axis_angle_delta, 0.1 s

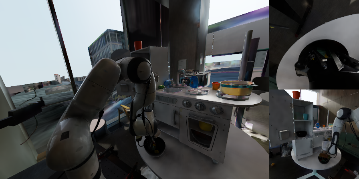R 435 -52 25, 0 0 -100, 84 54 0, 39. Camera -75 -370 681, 75 61 -24, 60 -79 -11

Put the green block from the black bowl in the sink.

position: 0.0 0.0 0.8; gripper: 0.0
